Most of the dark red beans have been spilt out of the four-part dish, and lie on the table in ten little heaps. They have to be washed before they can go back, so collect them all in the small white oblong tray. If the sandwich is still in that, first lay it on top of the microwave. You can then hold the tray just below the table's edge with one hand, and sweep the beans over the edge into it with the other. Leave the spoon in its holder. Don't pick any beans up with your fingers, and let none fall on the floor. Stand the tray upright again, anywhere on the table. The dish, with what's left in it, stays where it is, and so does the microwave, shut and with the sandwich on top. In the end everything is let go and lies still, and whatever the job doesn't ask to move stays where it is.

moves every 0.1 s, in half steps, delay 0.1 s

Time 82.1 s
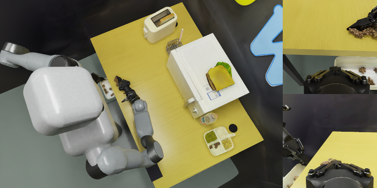C575 R448839376443526578580500559000e508774238 L428855374562574525542495409001e334724358

R473506488
R474506489498496499500
R468506488
R465506486
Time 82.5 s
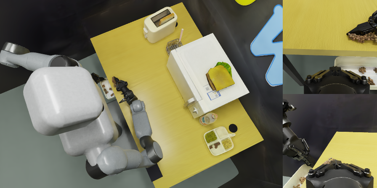C575 R444839374441526577579500561000e507775237 L428855374562574525542495409001e334724358

R474506489
R475506487
R473506486500498500500
R468506483
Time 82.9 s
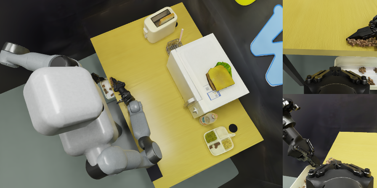C575 R439839373441526576579500561000e506775236 L428855374562574525542495409001e334724358

R470506484
R471506482
R473506483
R478496486
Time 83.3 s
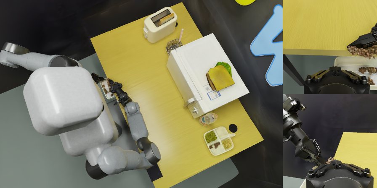C575 R434839371440525576578500562000e505776235 L428855374562574525542495409001e334724358

R479486489
R482484491500498500500
R493482496
R504484500
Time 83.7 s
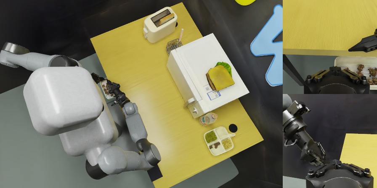C575 R431836369439526575578500563000e506776234 L428855374562574525542495409001e334724358

R510480503
R512482504
R509484505
R507486504
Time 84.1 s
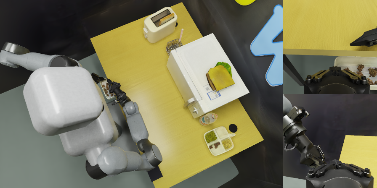C575 R432833370439526575578500563000e507775233 L428855374562574525542495409001e334724358

R505486503
R506488501
R506490501
R505492503
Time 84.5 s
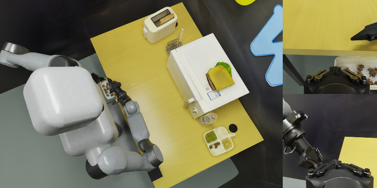C575 R433830370439526575578500563000e508774233 L428855374562574525542495409001e334724358

R507492504
R507492504
R507494504e496502495
R505494503e496502495
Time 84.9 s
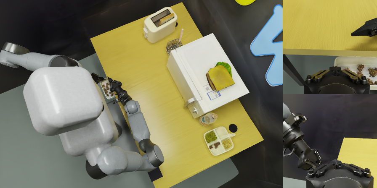C575 R435829371439526575578500563000e509774233 L428855374562574525542495409001e334724358

R505494503
R504494500
R506492501
R507492504
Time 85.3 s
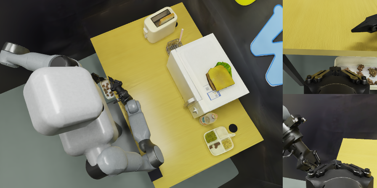C575 R436828371439526575578500563000e509774232 L428855374562574525542495409001e334724358

R507492504
R505494503
R502498501
hold
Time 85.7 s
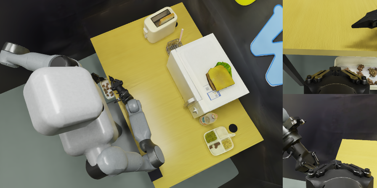C575 R437826372439526575578500563000e510773232 L428855374562574525542495409001e334723358

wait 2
R508494493 L491500495
R515488485 L481500490
R521486482 L474502489
R521486482 L474504489
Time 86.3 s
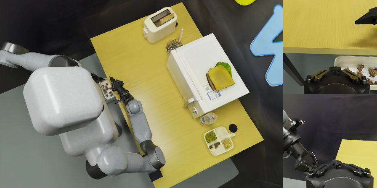C575 R439824369439526575578500563000e511772230 L426855373562574525542495409001e334722357

R521486482 L484494492
R521486482 L489486494
R521488482 L498480499
R521486482 L500480500
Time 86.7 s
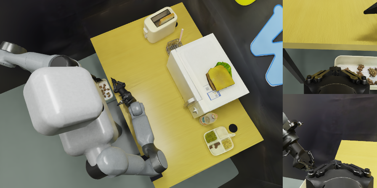C575 R442822366439526575578500563000e513770226 L423854371562574525542495409001e333720357

R521486482 L500478500
R523486483 L498478499
R519490485 L500484500
R517488484 L500480500
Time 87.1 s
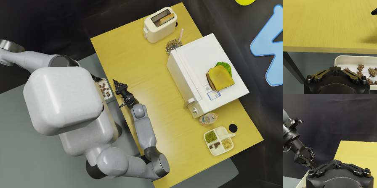C575 R446819363439526575578500563000e515767222 L423850371562574525542495409001e332716357

R517486484 L499472502
R520486483 L500470500
R520488483 L502470501
R518488483 L502470501
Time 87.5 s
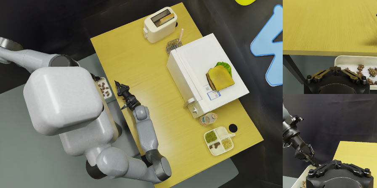C575 R449817359439526575578500563000e517765218 L423844371562574525542495409001e332711358

R520486483 L502470501
R516488486 L501474498
R516488486501500498514 L502474501
R517486484500500500507 L504472502
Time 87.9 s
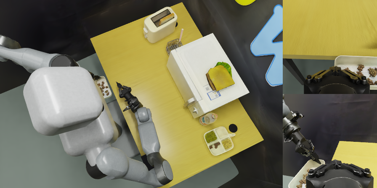C575 R452815356439526575578500563001e519762214 L423839371562574525542495409001e332706359

R519484485500502500505 L505470503
R519486485 L506470501
R518488483 L505470503
R520488483 L505470503
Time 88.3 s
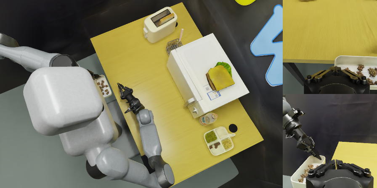C575 R456812352440526575578500562005e520759210 L424832372562574525542495409001e332700359

R515490488 L504478502
R515488490498504499511 L513488505
R514488487498504499511 L522496509e497512489
R516486486499504497508 L531496514e497518489
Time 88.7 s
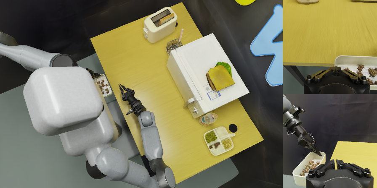C575 R458810350441527576579501561011e520757207 L425830372562575525542495409001e332698360

R518488487499504497500 L530496516
R516488486500504500500 L529496513
R517490484498506499500 L529496513
R515492488 L526496511
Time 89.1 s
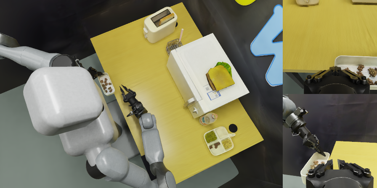C575 R461808347443528577581500559016e521755203 L431829375562575525542495409001e332701359

R513490489498504499516 L525496513
R515490490498504499516 L525498513
R513488489498504499511 L529498513
R515490488498506499500 L529500513
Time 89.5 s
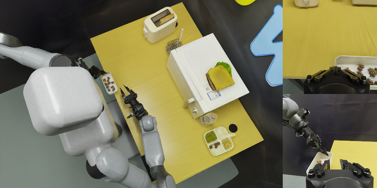C575 R464806345445530578582501557030e521752199 L435829377562575525542495409001e332705362

R515488488498506499500 L531500514
R516490486498506499500 L529500513
R513492489 L524500510
R513492489498504499514 L524502510
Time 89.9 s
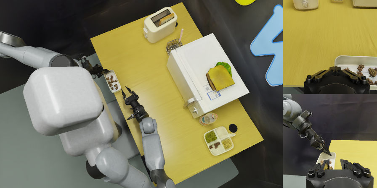C575 R467804342448531580584501554031e520749195 L441829380562574525542495409001e334709364

R514490487498506499514 L526504511
R515488488499506497509 L527506512
R516490486498506499500 L525508513
R515490485498504499500 L525508513
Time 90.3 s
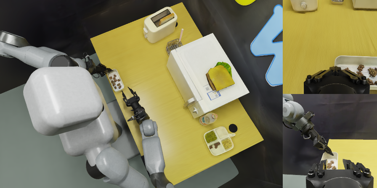C575 R469802340452532581586501551044e520747192 L446830382562574525542495409001e335713366

R513492489498504499500 L519506510
R515490488498506499513 L512510507
R517486484496506498513 L504516505
R519486481496506498508 L500518504
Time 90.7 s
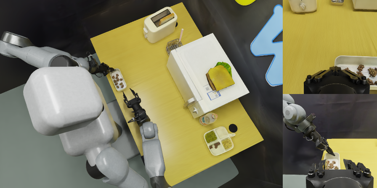C575 R472800337454534582588501548051e519744188 L450832383562574525542495409001e337717368

R519486485499506497500 L501514503
R520488483499508497511 L501508503500500500525
R520486483496508498511 L501502503500500500525
R519488481496506498508e500470479 L499502502500500500519
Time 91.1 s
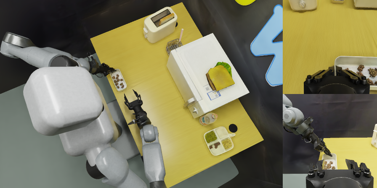C575 R475797334459536584590500544062e518740184 L450834384562574525542495409014e337719368

R513490489 L500502500500500500505e498504492
R510494489498504499509 L492492498
R510492489498504499509 L484484496
R512490486498504499506 L482478491
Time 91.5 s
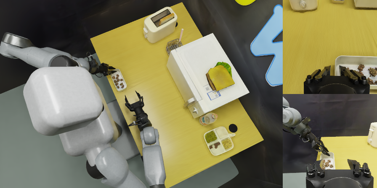C575 R478796331462537584591500541071e518736181 L449833384562574525542495409025e336718367

R515490488498506499500 L482478491
R514492491498504499507 L483476493500500500517
R509494491498504499507 L483476498500500500517
R508494493499504497505 L485474499500500500511
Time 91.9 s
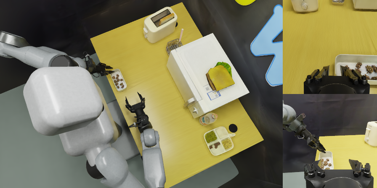C575 R481794329465539585592500538080e517733178 L445828382562574525542495409039e334711365

R508494493 L485474499
R508494493 L485474499
R507496495 L488482498
R505494496500502500505 L490484502500500500526
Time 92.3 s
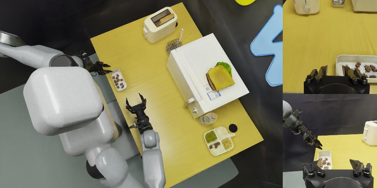C575 R482793328466540585593500537081e516731176 L442824382562574525542495409041e333705363

R504494497500504500505 L493480505498500499526
R505496496 L494478508500500500517
R505498496 L494480508
R504496497 L494484503
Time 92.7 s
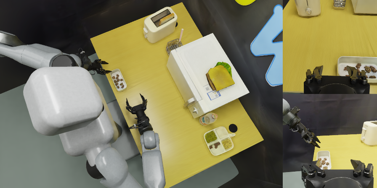C575 R483792327467540586593500536086e516730175 L441819384562574525542495409067e332701361

R504496497 L493486505e491494470
R504496497500502500500 L494488503e488498467
R503496499 L497488505
R501496498 L498490504500500500522
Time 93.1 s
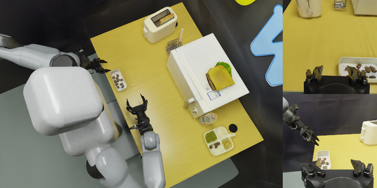C575 R483792326468540586594500535086e516729175 L440817384562574525542495409067e331699357

L495492504500500500522
L495492504500500500515e492500473
R503498499 L494490503e491504466
L497490505
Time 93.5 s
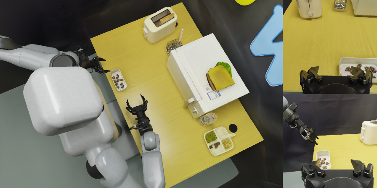C575 R484792326468540586594500535086e515729174 L439815385562574524542495409088e330698354

L497490505
L495492504
R503498499 L494492503e494502472
R503498499498502499500 L495492502e493506467
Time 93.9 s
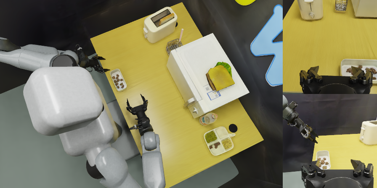C575 R484792326468540586594500535086e515729174 L438814386562574524542495409088e329697351

R503498499 L497490505
R501498498 L497490505
L496494503
Le497508480
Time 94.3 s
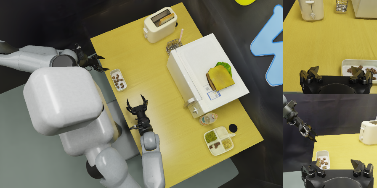C575 R484791326469541586594500534086e515728174 L438812387562574525542495409088e329697347

Le497510480
hold
hold
hold
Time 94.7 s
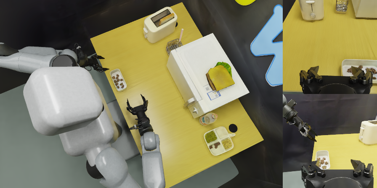C575 R484791326469541586594500534086e515728174 L438812387562574525542495409088e328698345

hold
hold
hold
hold
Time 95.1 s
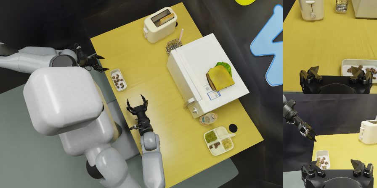C575 R484791326469541586594500534086e515728174 L437812387562574525542495409088e328698345

hold
hold
hold
hold
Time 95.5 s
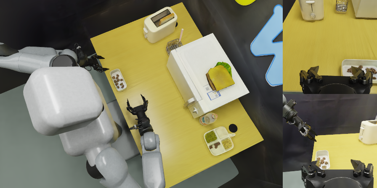C575 R484791326469541586594500534086e515728174 L437812387562574525542495409088e328698345

hold
hold
hold
hold
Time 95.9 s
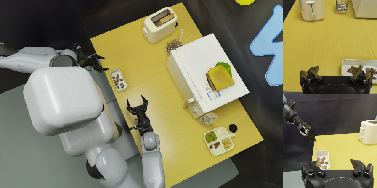C575 R484791326469541586594500534086e515728174 L437812387562574525542495409088e328698345

done
